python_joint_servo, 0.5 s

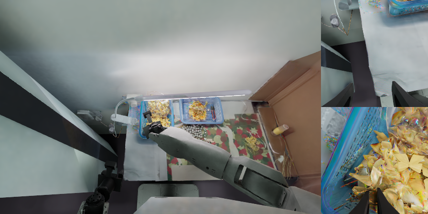R joints -22 -12 69 71 -61 -34 -37, 471 118 86, 41 19 -89, 42 -91 -1, 10. L joints -50 10 5 -113 3 23 10, 230 274 152, 63 -11 -77, -16 -99 0, 49. Torso joints -45. Base. Head 0 63. Camera 160 61 980, 45 0 -89, 1 -100 0
right.servo_j([-0.379, -0.215, 1.198, 1.245, -1.071, -0.591, -0.651])
right.gripper.move(0.010)
left.servo_j([-0.869, 0.175, 0.081, -1.975, 0.049, 0.406, 0.167])
left.gripper.move(0.049)
torso.move(-0.045)
base.move(0.000, 0.000, 0.000)
head.move(0.000, 1.101)

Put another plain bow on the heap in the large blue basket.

right.servo_j([-0.385, -0.203, 1.212, 1.197, -1.059, -0.560, -0.620])
right.gripper.move(0.006)
head.move(0.000, 1.102)
